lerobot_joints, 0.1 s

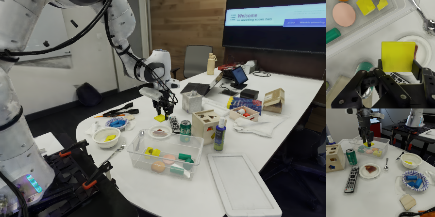R joints 0 37 0 -113 0 151 2, 614 11 169, 2 2 -100, 5 100 2, 55. Camera 13 -581 631, 64 63 -44, 69 -72 -2
{"j1.pos": 0.4, "j2.pos": 36.6, "j3.pos": 0.1, "j4.pos": -113.2, "j5.pos": -0.1, "j6.pos": 150.8, "j7.pos": 2.3, "grip.pos": 63}

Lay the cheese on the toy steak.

{"j1.pos": 4.0, "j2.pos": 42.1, "j3.pos": -0.7, "j4.pos": -104.2, "j5.pos": -0.7, "j6.pos": 146.0, "j7.pos": 6.7, "grip.pos": 17}
